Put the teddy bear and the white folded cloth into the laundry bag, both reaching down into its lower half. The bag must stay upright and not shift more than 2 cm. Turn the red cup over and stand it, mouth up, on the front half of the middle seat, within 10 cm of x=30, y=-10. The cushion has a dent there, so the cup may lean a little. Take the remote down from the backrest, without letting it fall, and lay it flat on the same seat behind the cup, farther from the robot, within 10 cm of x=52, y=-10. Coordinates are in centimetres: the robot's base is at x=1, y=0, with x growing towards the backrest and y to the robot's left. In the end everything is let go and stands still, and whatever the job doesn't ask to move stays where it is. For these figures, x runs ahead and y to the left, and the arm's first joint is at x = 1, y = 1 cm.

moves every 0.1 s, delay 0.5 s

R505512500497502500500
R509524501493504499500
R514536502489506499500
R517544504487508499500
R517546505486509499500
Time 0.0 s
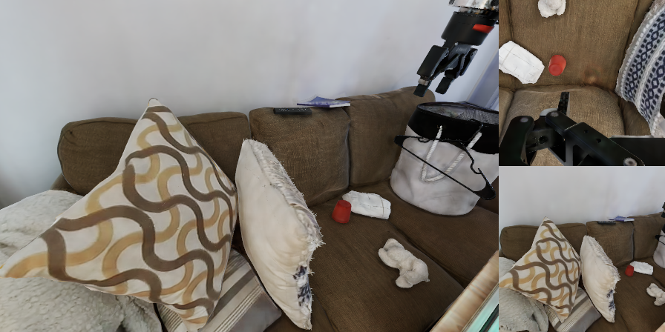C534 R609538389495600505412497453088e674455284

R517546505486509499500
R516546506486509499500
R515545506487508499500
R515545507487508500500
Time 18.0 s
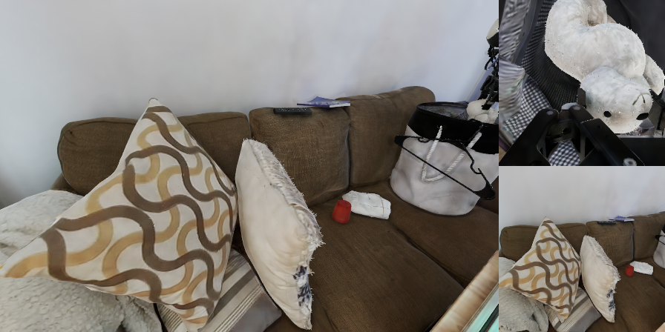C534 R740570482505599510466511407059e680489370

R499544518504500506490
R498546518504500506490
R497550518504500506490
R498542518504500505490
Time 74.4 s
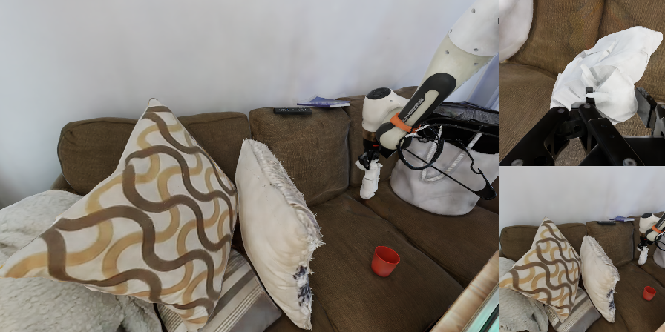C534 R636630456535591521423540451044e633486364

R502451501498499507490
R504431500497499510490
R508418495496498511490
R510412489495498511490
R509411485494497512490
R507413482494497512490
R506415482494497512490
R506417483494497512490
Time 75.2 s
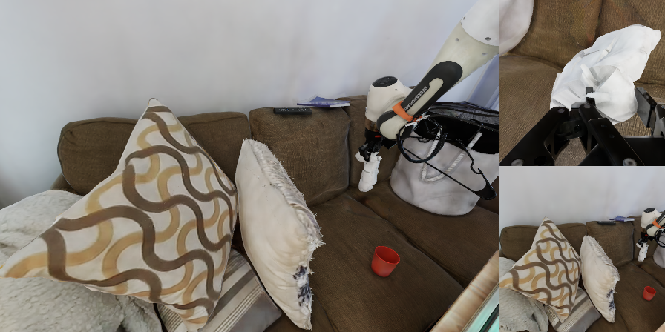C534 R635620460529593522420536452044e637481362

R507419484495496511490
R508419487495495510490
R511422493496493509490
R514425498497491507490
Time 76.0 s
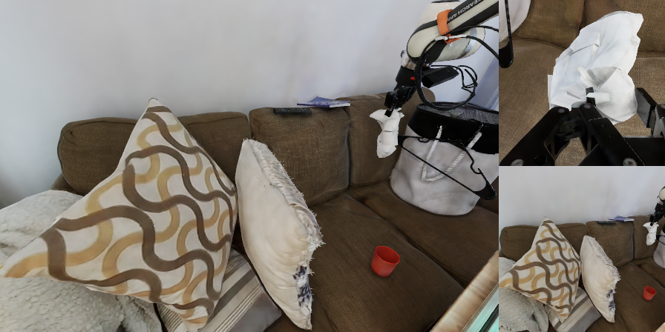C534 R639571461505598517414513450044e654461342

R541447520503479496490
R545451523504477494490
R546460522504479493490
R545468520503481494490
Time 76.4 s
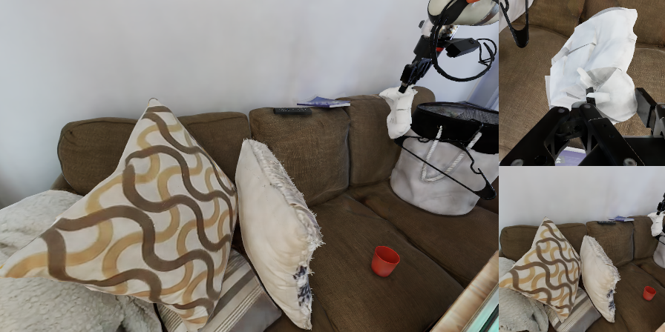C534 R644550464499598518418510443044e657458336

R541476518502483494490
R541481517501485494490
R542483516501486495490
R542485514501487495490
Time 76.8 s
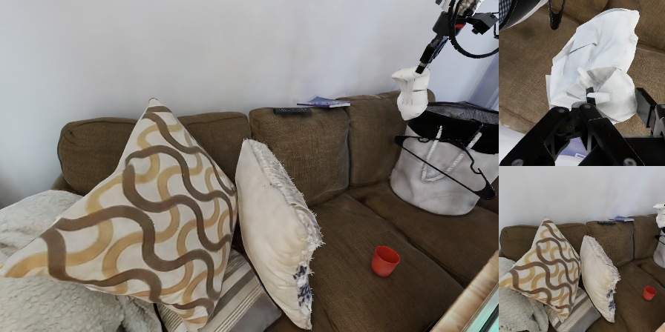C534 R658533472500597524433518428044e659458336

R545487512501488495490
R547488510500489495490
R547489509500490496490
R548492508499492496490
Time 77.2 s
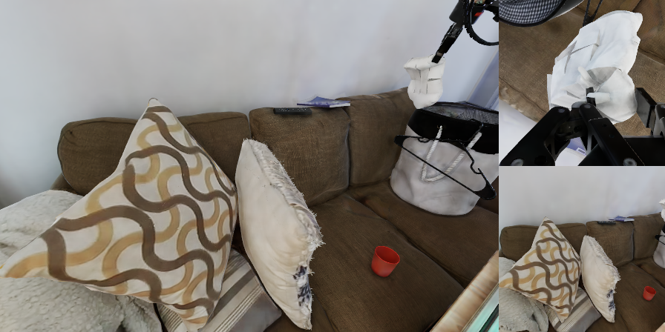C534 R670526477503596529445525420044e661458337

R549494506499493497490
R550496505499493497490
R536497504499494498490
R537498503498495498490
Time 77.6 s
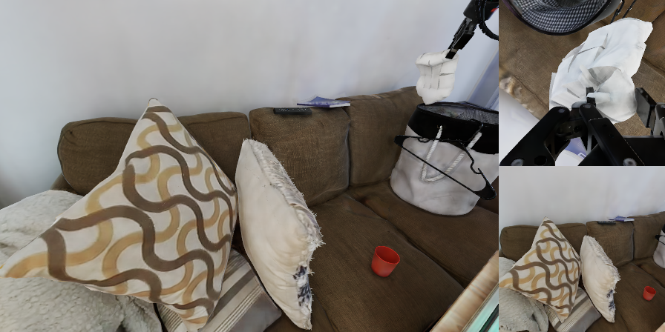C534 R683523480505595531454530416044e664460340

R538498502498495498490
R544498502498495497490
R538498502498496498490
R540501502498496498490
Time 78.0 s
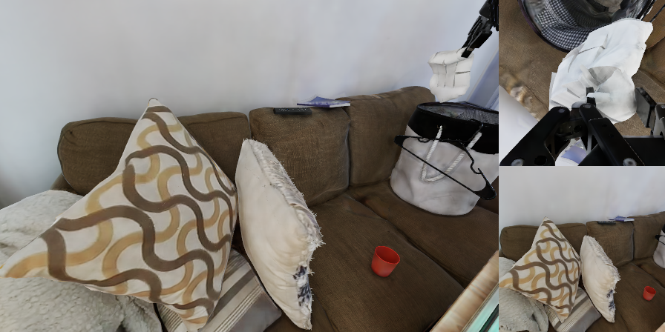C534 R696522482507594532458532415044e666461343

R541502503498495498490
R544504503498495498490
R547509503497495499490
R548514503497496499490
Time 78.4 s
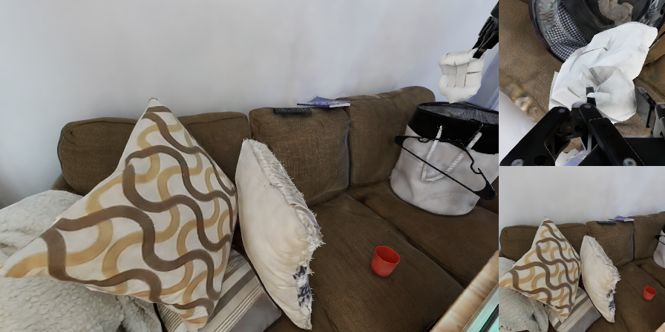C534 R709522482509594532462533414044e669463346

R540514503497496499490
R536521504496496500490
R533526504495496501490
R527523504496496501490
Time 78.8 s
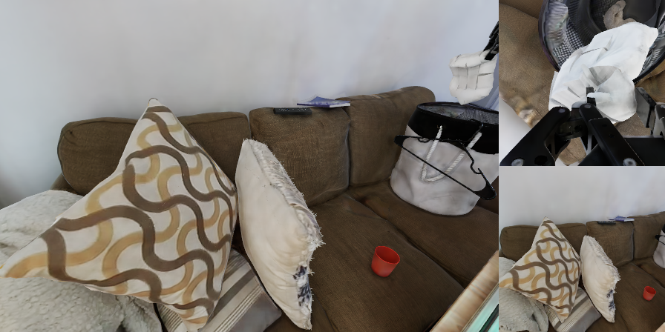C534 R719523483511594531465533413044e671465349

R524529504495497502490
R521533504495497503490
R517533503495497503490
R514537504495498503490
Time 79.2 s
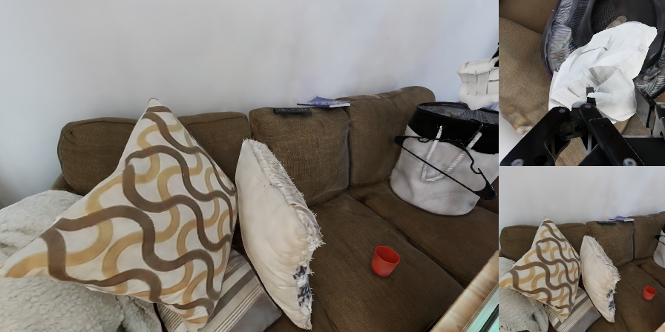C534 R731530483511595528467531411043e676470354

R510540503495498504490
R508543503494498505460
R506531502496498504462
R505531503496498504462
